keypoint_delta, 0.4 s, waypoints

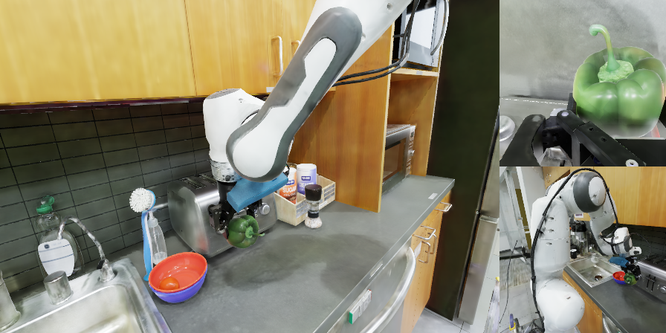R -49 307 536, 0 97 24, -80 15 -58, 77. Camera 438, -2 26 97, 100 7 0

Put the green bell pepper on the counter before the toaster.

R584531512466505483521493522
